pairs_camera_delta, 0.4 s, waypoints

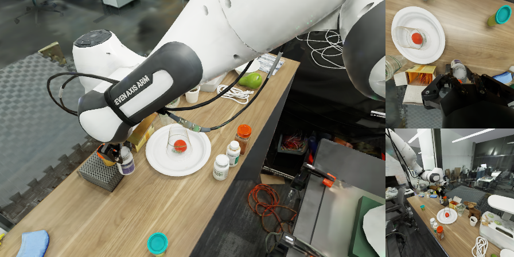R -190 69 716, -4 67 74, -36 68 -63, 40. Camera 723, 0 -66 -75

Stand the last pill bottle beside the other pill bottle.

position x=+18 y=-2 z=-6 rotation rx=+1.0 ry=+1.6 rz=-1.6 grip=-40
